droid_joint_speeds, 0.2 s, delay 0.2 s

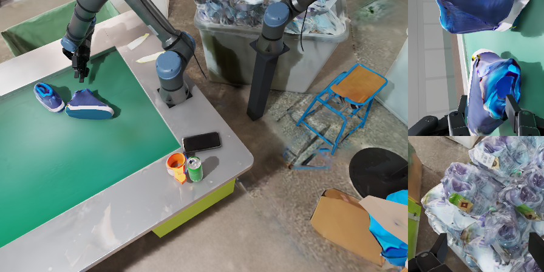R joints -72 -53 -112 -76 83 15, 372 -362 420, 49 2 -87, 1 -100 -1, 88. L joints -51 -127 -103 -96 156 -57, 305 687 65, -83 51 -23, 19 -14 -97, 44. Camera -845 591 1106, 43 -22 -87, -52 -85 -4

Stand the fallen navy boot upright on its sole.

[0.00, 0.00, 0.00, 0.00, 0.00, 0.00, 0.00, 0.15, 0.03, -0.23, 0.43, 0.12, 0.25, 0.49]
